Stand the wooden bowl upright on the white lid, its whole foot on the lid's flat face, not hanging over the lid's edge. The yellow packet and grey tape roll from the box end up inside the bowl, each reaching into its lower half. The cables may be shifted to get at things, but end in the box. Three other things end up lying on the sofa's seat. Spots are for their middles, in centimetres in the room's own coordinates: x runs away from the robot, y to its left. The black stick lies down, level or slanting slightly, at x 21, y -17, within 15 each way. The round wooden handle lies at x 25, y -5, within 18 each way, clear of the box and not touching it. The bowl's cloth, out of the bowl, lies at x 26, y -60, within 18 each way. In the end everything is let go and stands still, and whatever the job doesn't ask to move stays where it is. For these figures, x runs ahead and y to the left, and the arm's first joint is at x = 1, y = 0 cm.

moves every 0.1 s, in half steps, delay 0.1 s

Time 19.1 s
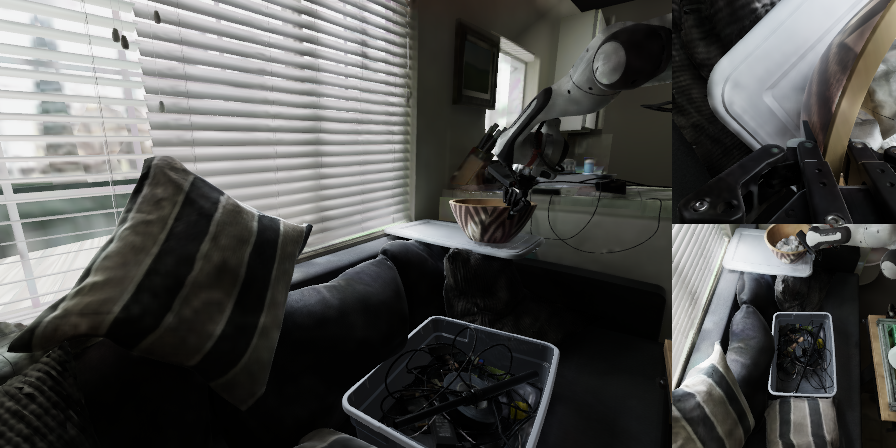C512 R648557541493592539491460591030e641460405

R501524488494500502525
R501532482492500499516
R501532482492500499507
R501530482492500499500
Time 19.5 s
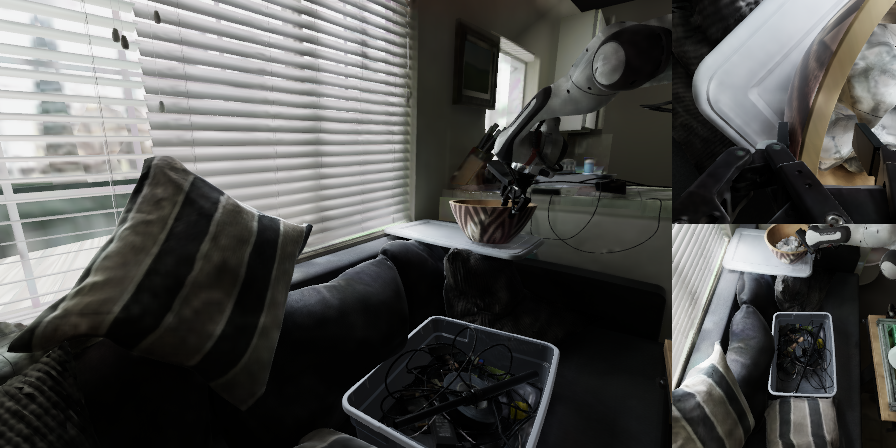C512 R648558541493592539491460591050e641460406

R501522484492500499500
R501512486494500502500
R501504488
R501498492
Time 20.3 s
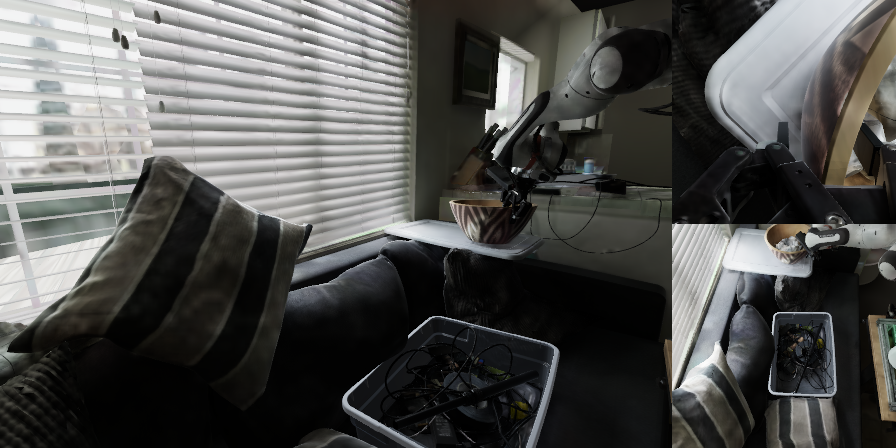C512 R648562539493593536492463593050e641461406

R500492498
R498494498
R498496498
hold
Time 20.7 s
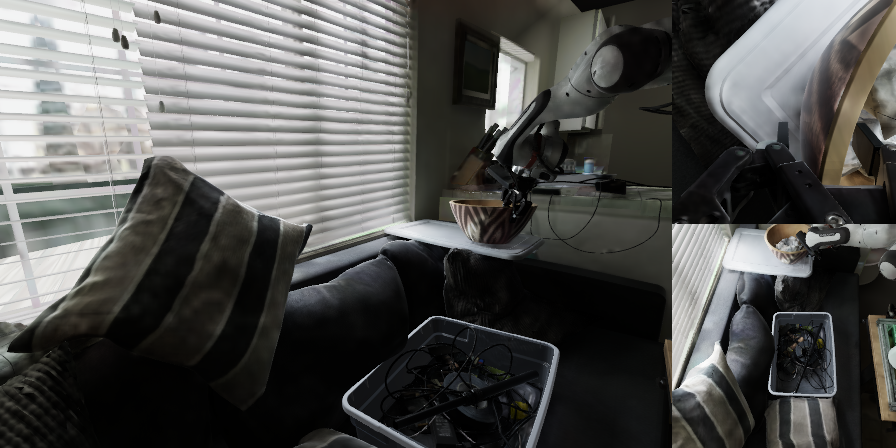C512 R648561539493593536492463593050e641461406

hold
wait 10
R505458484500498498500
R508416469500494496500
R507388460500484494500
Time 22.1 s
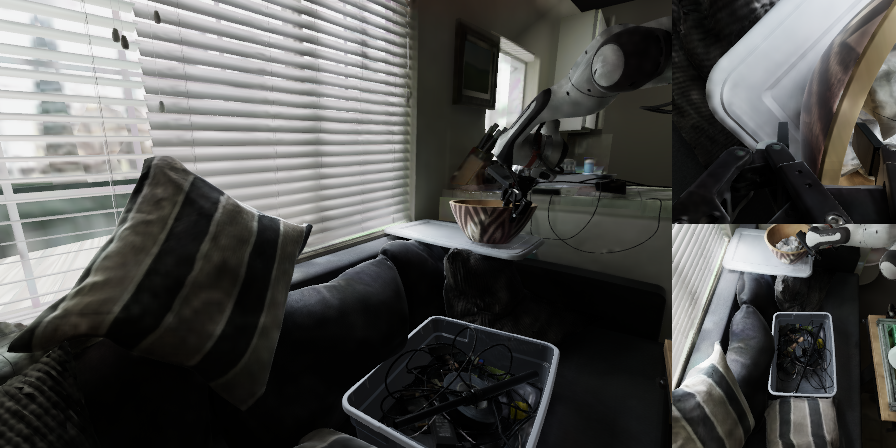C512 R648558539493593537491463592050e642458404

R503374456501476490500
R494402470499464486506
R487438485499456484506
R484474505499452480509
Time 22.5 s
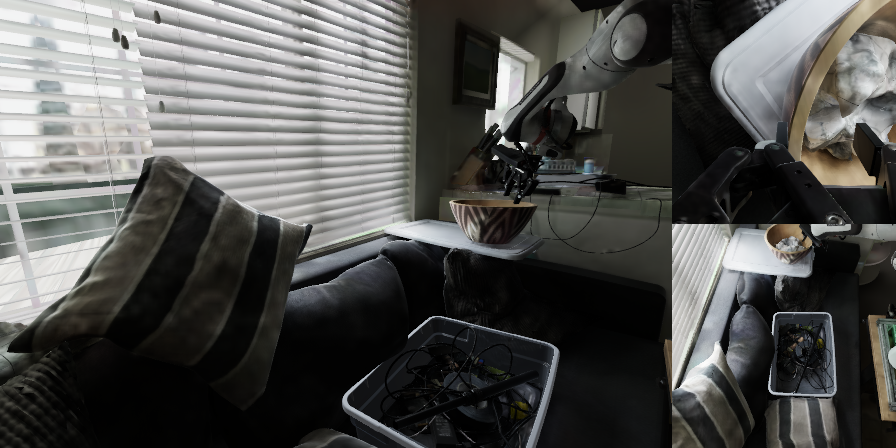C512 R647540535491593536473463589056e643452398

R482496521502450478500
R479502535502448478507
R481502545502448478500
R484502555502448478507
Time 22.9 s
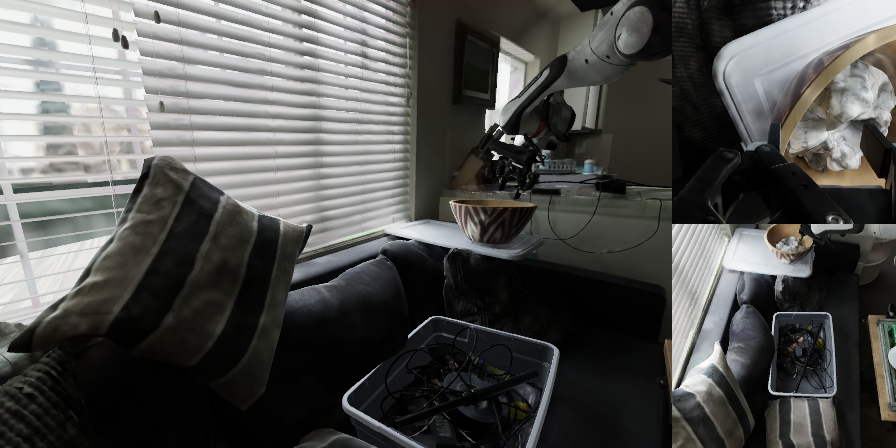C512 R644539535491593534452466581064e643452398

R486504559502448478500
R486506561502448478508
R486508561504448478500
R492508552503464484500
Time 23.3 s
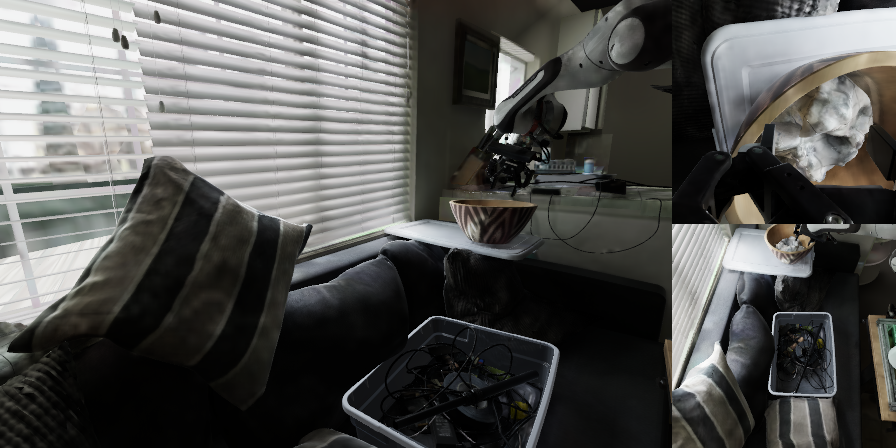C512 R640538540491594533429471564073e643455402

R492508550503466484500
R493508548501466486500
R493506546501466486500
R495508540501476488500
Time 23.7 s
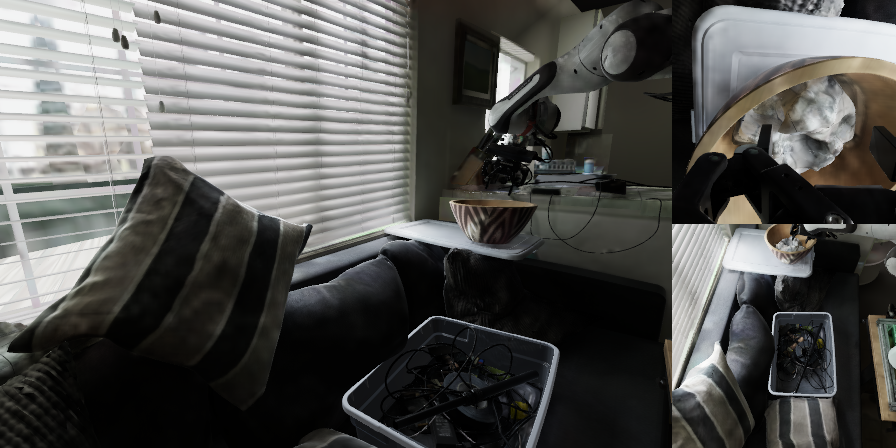C512 R639538543490594532419474553073e644458404

R497508538501478488508
R495510538501476488508
R493508540503474488506
R493508540503472488500
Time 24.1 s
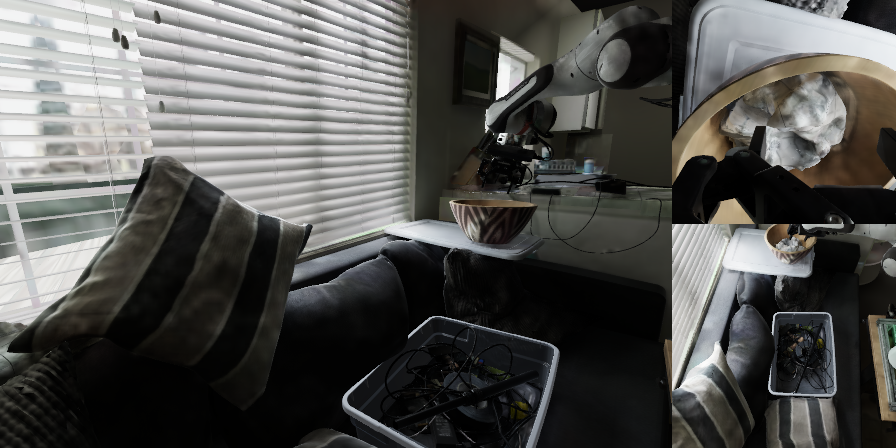C512 R638537546491595531413477544081e644461407

R496510534503480490500
R498510530501486492500
R500510524500492494500
R502510522500494494500
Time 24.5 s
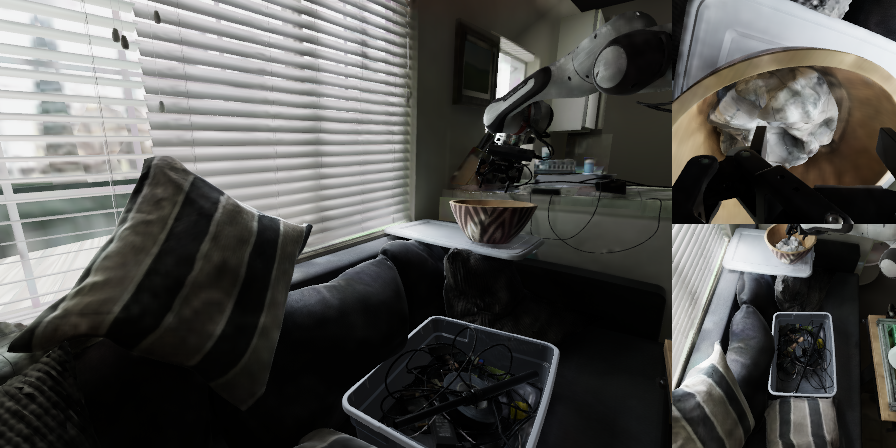C512 R637537547491595531410479538080e644463408

R503510520500494494500
R503510520500494496500
R503508518
R501504516
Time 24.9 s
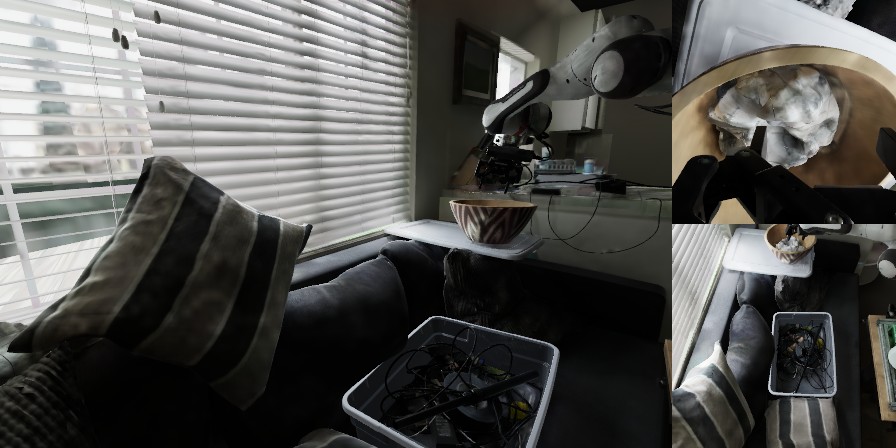C512 R637539549492595531409480536080e644465410

R499498510
R498494504
R498494500
R498496498
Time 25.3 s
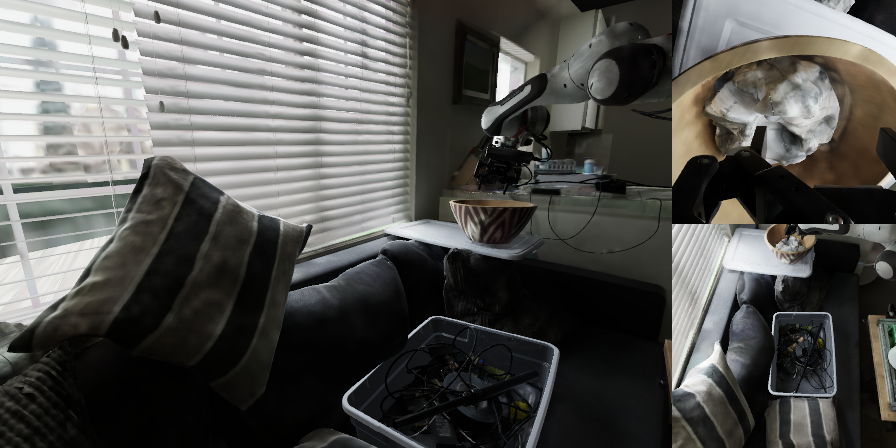C512 R637539551492595531409480536080e644467411

R500498496
R500500496
R500500496
R500500496
R500500496
R500500496
R500500496
R500500496
R500500496
R500500496
R500500496
R500500496
R500500496
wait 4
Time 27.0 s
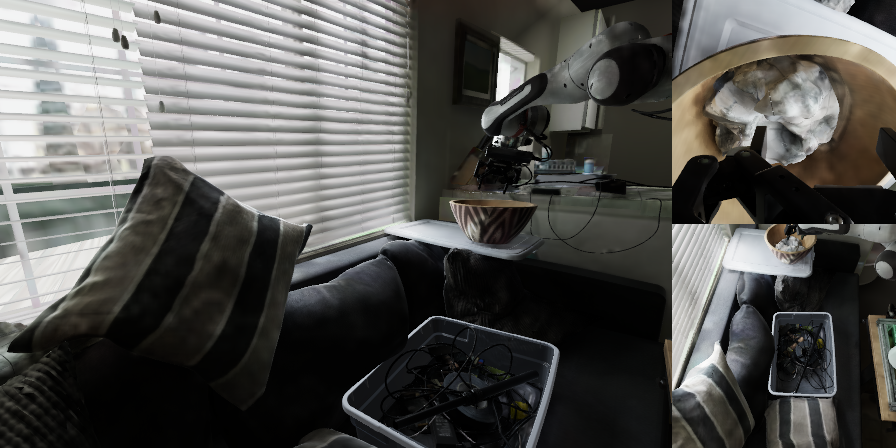C512 R637539550492595531409481536080e644466411

hold
hold
hold
hold
hold
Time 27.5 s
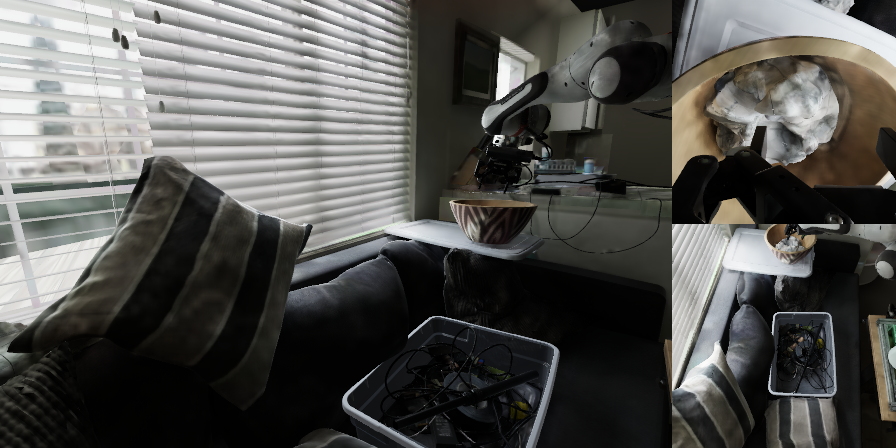C512 R637539550492595531409480536080e644467411

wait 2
R505526518500502494500
R508550535501502490500
R509558541501502490500
R509576549501502490500
R508580555503504490500
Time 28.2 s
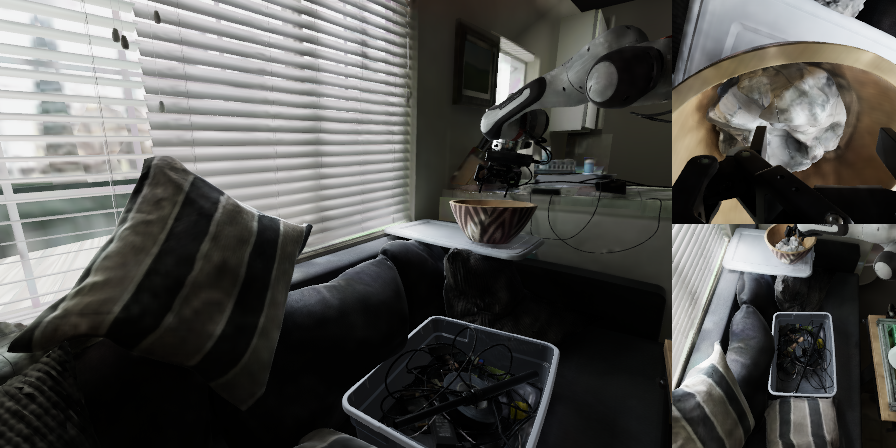C512 R638545550494596529408483535080e643469412

R510578555505504490500
R510556551507504492500
R509546545507504492500
R507538539506504494500
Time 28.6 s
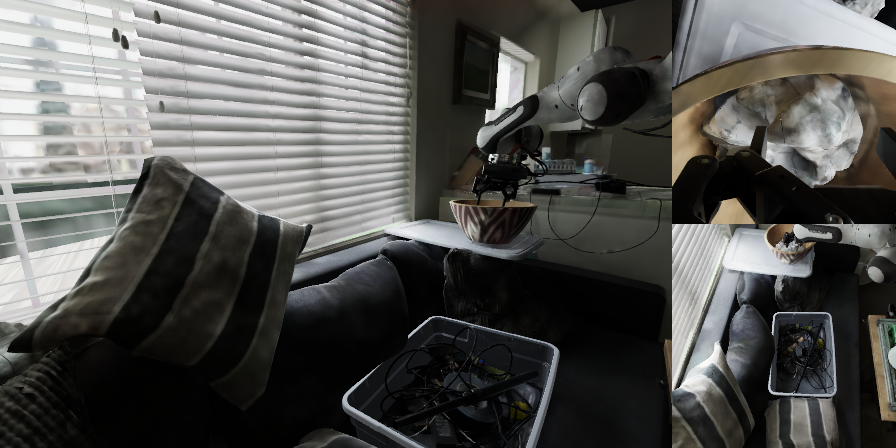C512 R638555553496596528408486535080e643476416

R505534536506504494500
R506532534506504496500
R506530532506504496500
R506530532506504496500
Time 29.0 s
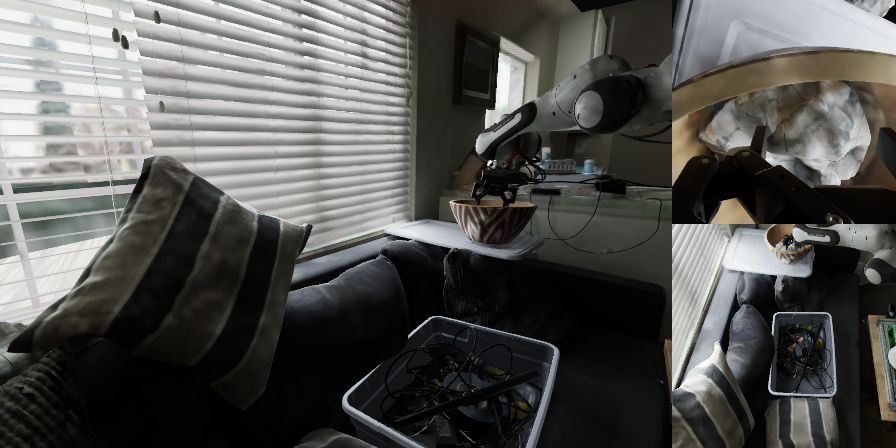C512 R639559554496596528407486535080e643479417

R504528530506504496500
R502528530506504496500
R502528530506504496500
R502522530506504496500
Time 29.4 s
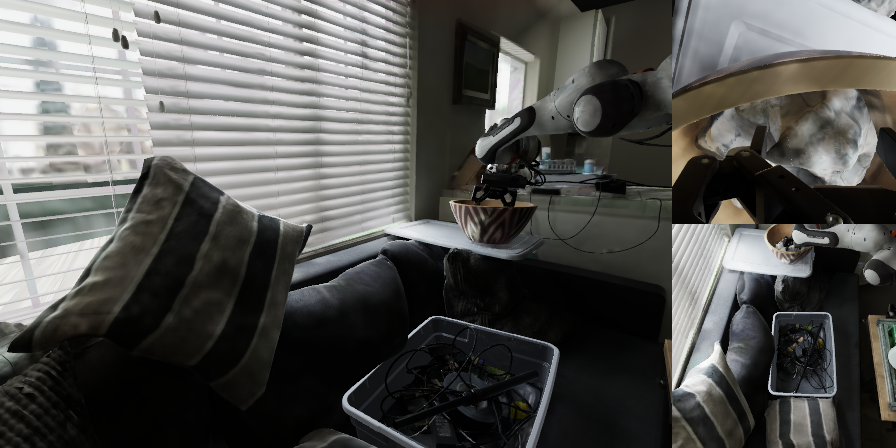C512 R639562554497596528407487535080e643480418

R502516528506504496500
R500512528506504498500
R502510528506504498500
R502510528506504498500
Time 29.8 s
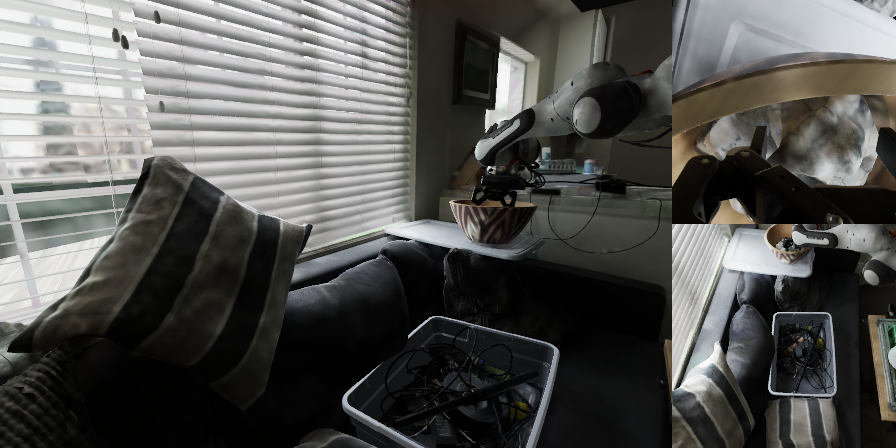C512 R639562555497596528407487535080e643481418

R500510528506504498500
R500508526506504498460
R498504522506502498460
R497500516504500498460
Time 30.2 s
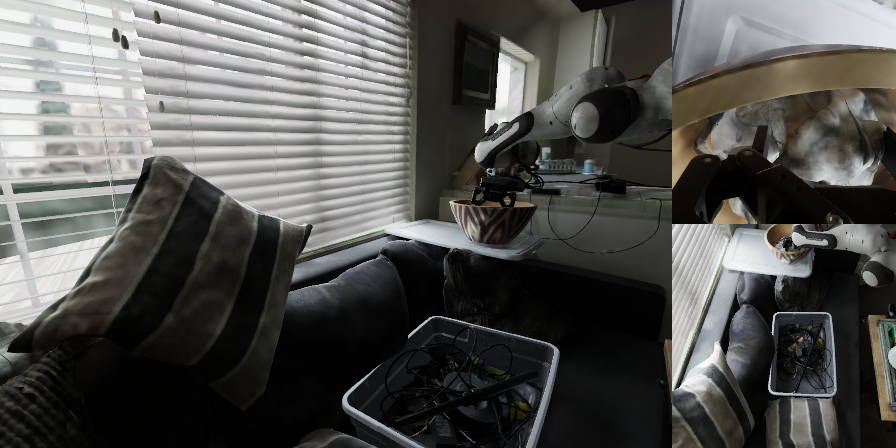C512 R640563557498595530408486537063e643483419

R495502512502500498460
R495504508502500498460
R496508504500500498460
R494508504500500498460
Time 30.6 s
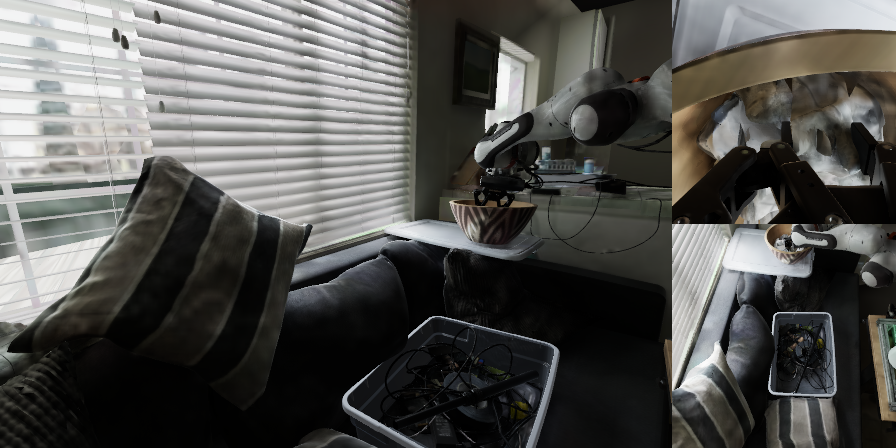C512 R640563558498595530408486537045e643484419

R494506504500500498460
R496506502500500500460
R496504502
R496504502
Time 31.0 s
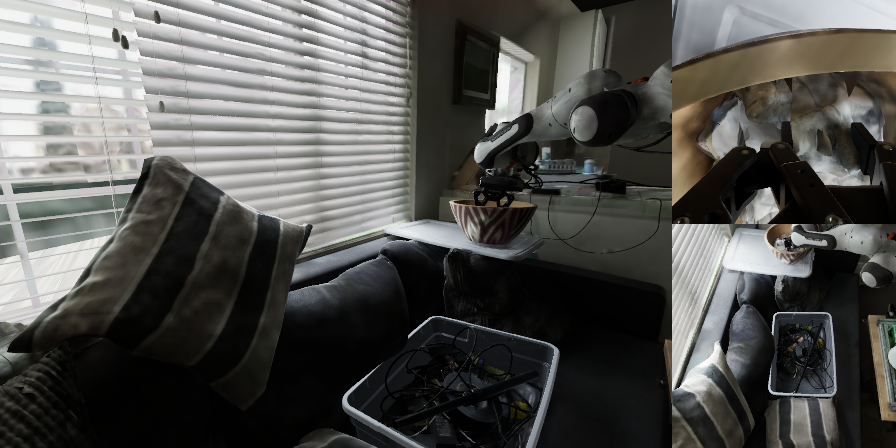C512 R640563558498595531408486537045e643484419

R496504502
R496504502
R496504502
R496504502
R496504500
R496504500
R496504500
R496504500
R496504500
R496504500
R500458502506500498490
R506410502510500499490
R510366501514500499490
R512332495516500501490
R515316485516500501490
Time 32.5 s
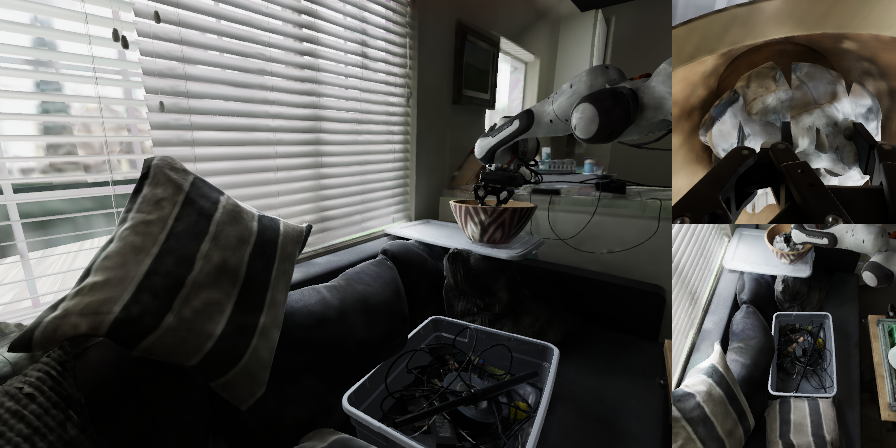C512 R641551562498593537408484536045e643480418

R518316477514500501490
R527328462510500501490
R538338453506500500490
R561358432
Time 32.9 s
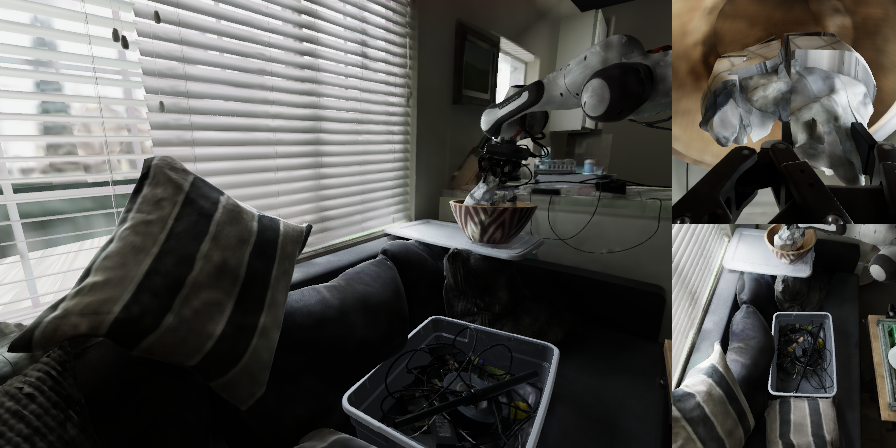C512 R644526563498588547409479536045e645470413

R580374416494500500490
R587406406488500501490
R585432404484498501490
R579450403484498501490
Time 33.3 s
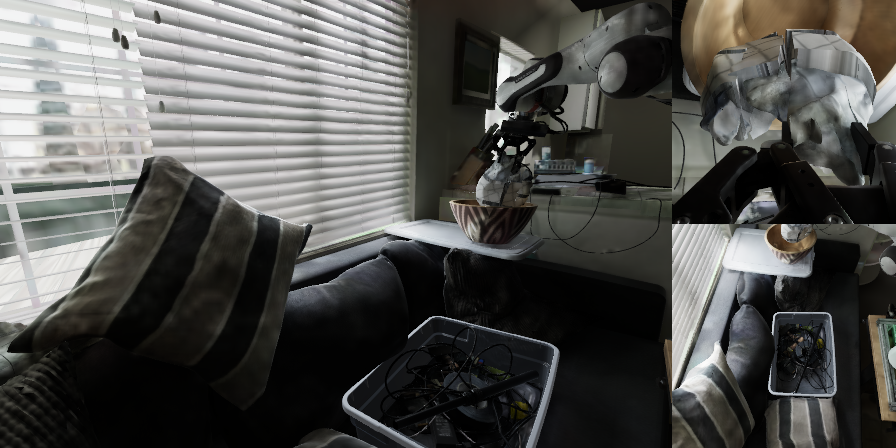C512 R657510556500589546410480539045e648462408

R552468422486496501490
R548474421488496501490
R552478420486496503490
R564478412486496503490
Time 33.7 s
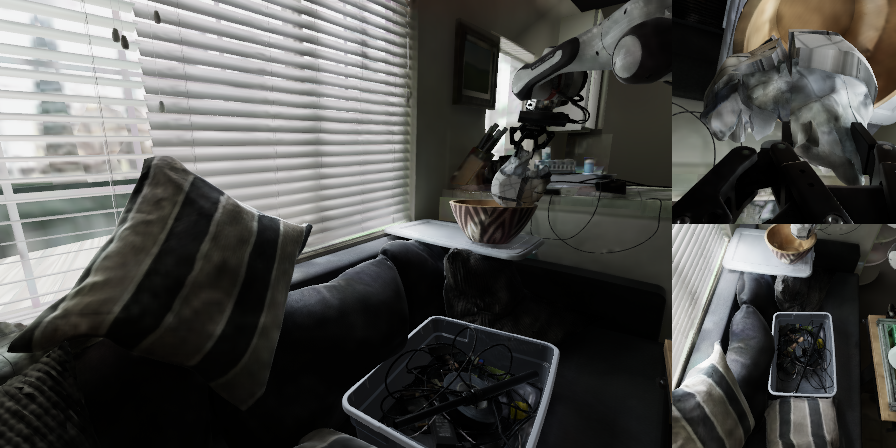C512 R666507550501591542411482541045e651457404

R554478422488496503490
R558488418488496503490
R556500416488496503490
R565510410486496503490
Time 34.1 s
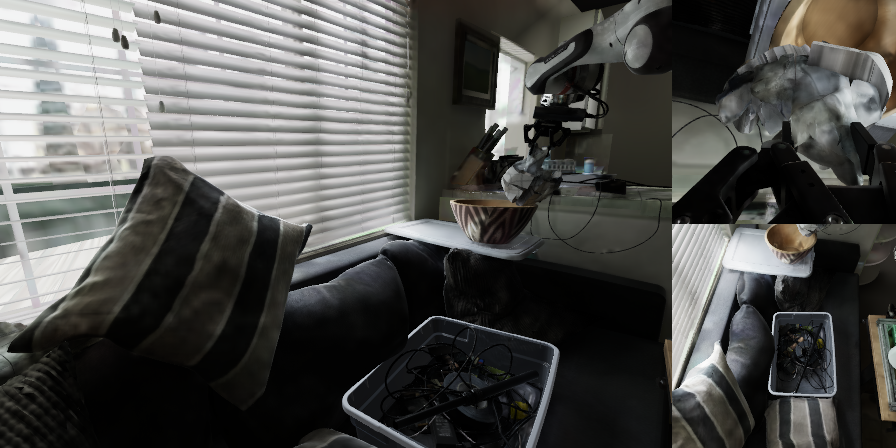C512 R677507544502592539411484543044e654454401

R548506421488496505490
R544516423490496505490
R538524423492496505490
R542534421492496505490
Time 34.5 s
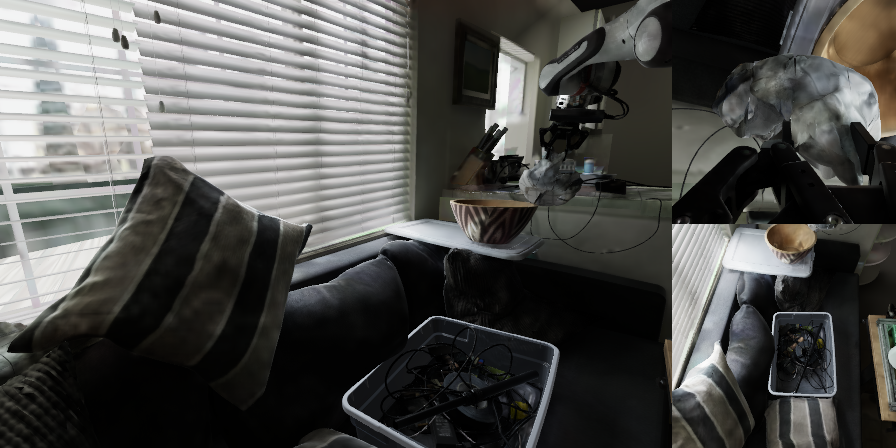C512 R687511537504594534412487545044e656451398

R529524434496496506490
R528530440498496506490
R526538442500496506490
R528548440502496506490
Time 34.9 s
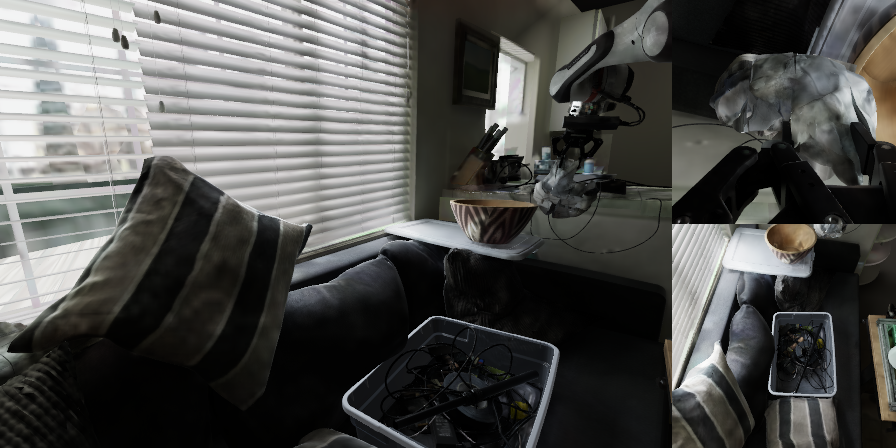C512 R694519531504595530412489547044e657450397

R520534447502496506490
R518538449502496506490
R516542449502496506490
R520550449504498506490
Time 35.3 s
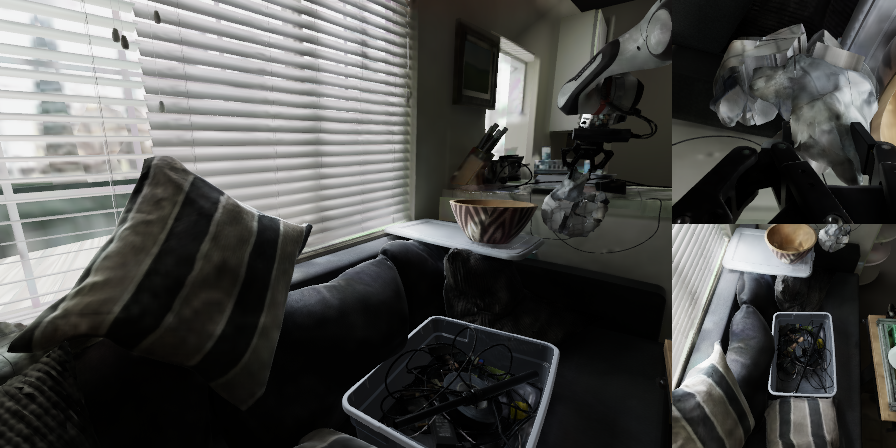C512 R701530526505596529413490548044e659450396

R513536455504496506490
R513540455504496506490
R513546457504496506490
R517556457504498506490
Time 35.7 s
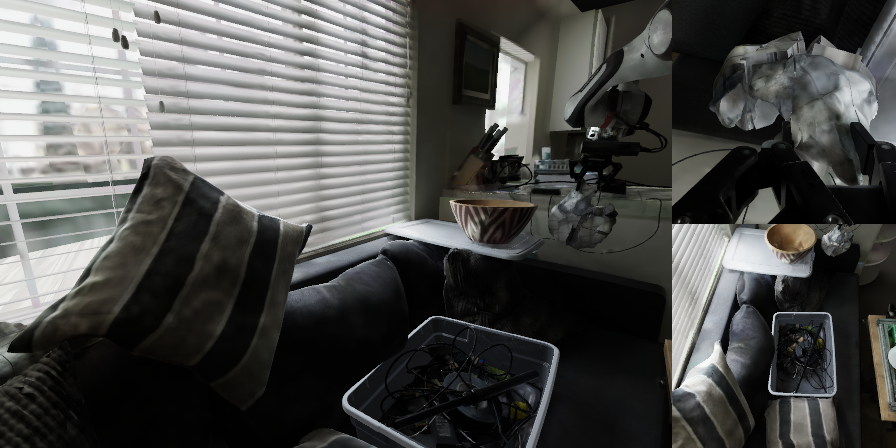C512 R705540522504596529413489548044e660450396

R511542465504498504490
R512548469504498504490
R514554471506496504490
R518566471506496504490
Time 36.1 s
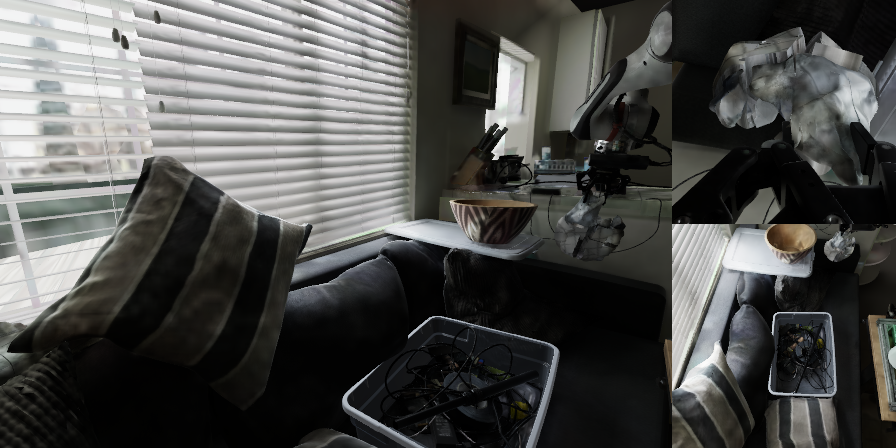C512 R709548519504596529414489549044e661450397

R514550475504496504490
R512554477
R510556479504498504490
R512566479506498504490
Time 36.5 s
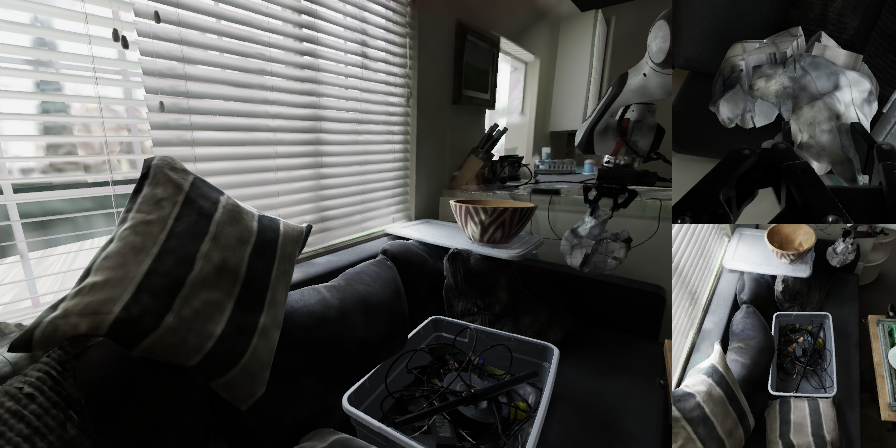C512 R713559516504596528414489550044e662453399

R507550482506498502490
R509554483506498502490
R509558483504498502490
R511568481504498504490
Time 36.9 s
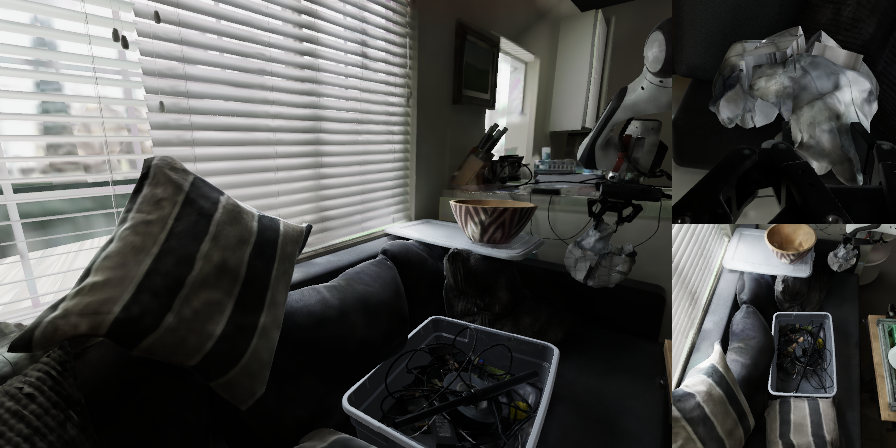C512 R716570513504596529415488551044e664456402

R509550485504496502490
R509554487506496502490
R509558489506496502490
R509568489506498502490
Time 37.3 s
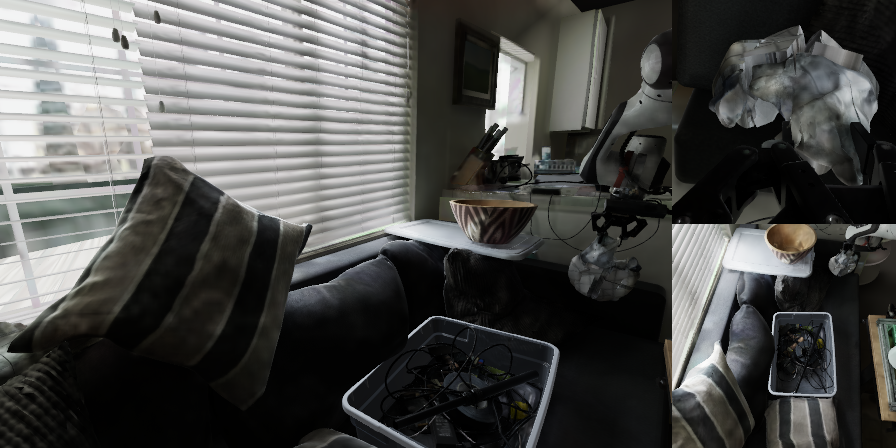C512 R719583511504596529415488551044e667461406

R505552490
R505556492
R504558496
R506566498506498502490
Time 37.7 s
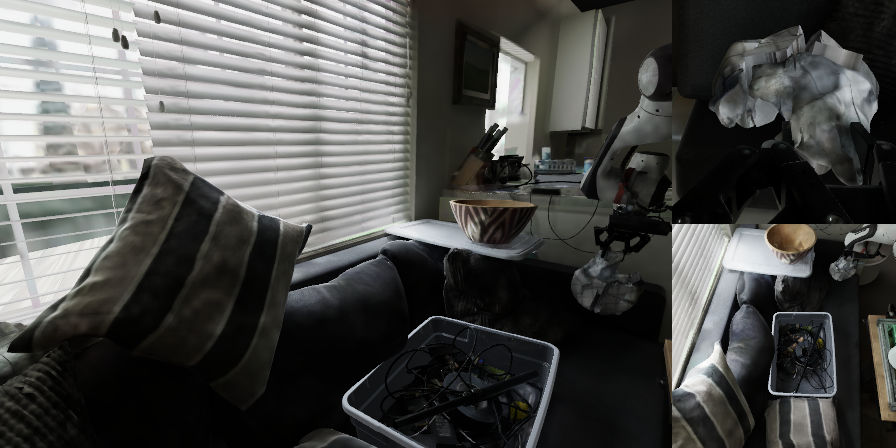C512 R721593509504596529415488552044e669466409

R506550502
R508554507
R507560511506498502490
R507570513506498502490
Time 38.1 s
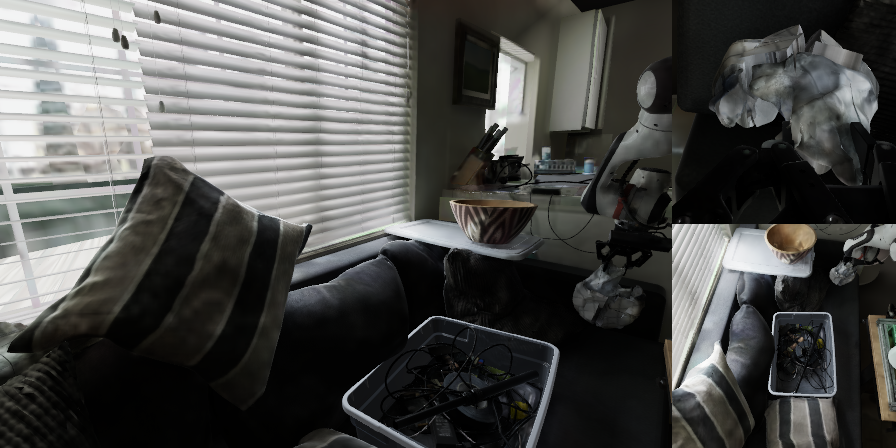C512 R722606507504596529416488552044e673473412

R505552512506498502490
R507558515
R507560517506498500490
R507570517506498500490
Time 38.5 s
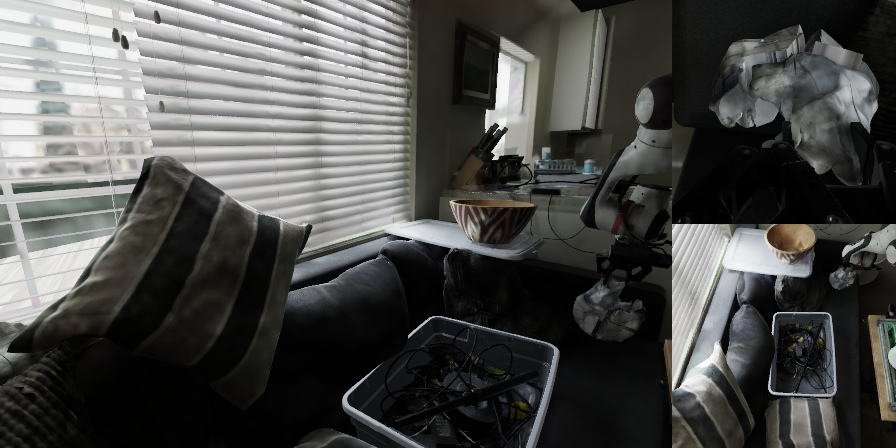C512 R723616506504596528416488553044e675480415

R505552516506498500490
R505558516506498500490
R507562517506498502490
R507570517506498502490
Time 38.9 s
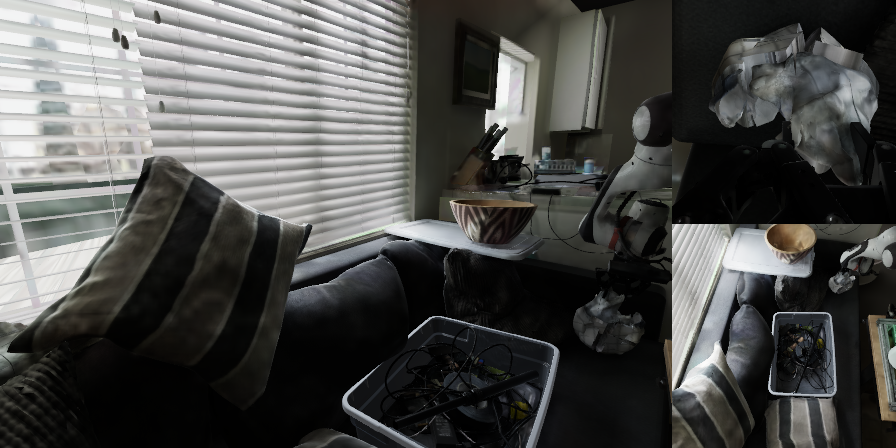C512 R724629506504596528416488553044e678490417

R507554515506498502490
R496564502506498500490
R484572493506498500490
R479572486506498500490
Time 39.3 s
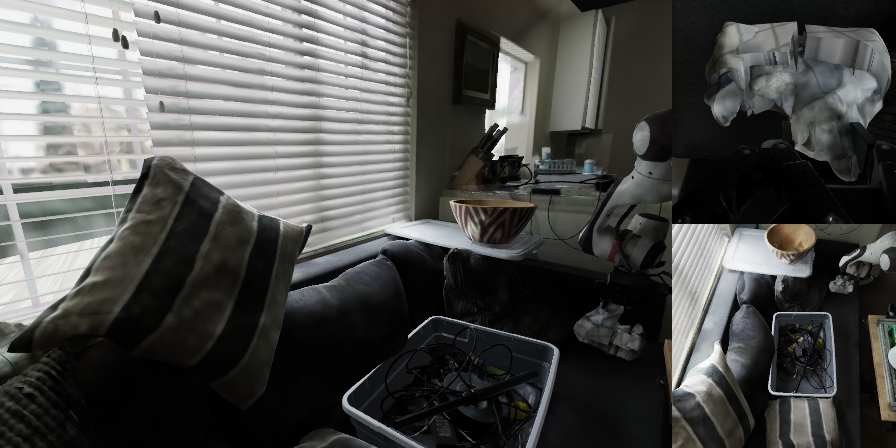C512 R723638505504595529416487553044e680497419

R481560487
R480552476
R478546472
R480538468
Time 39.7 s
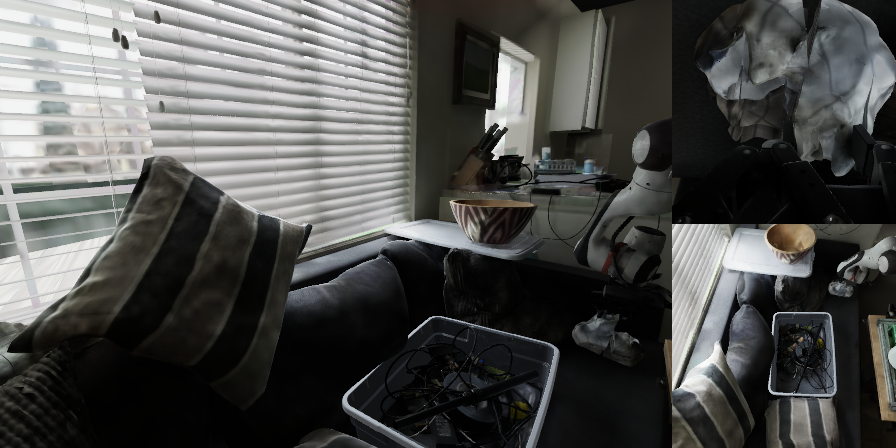C512 R720646502504595530416487553044e681501419

R482522477
R483508481
R485502483
R483500481
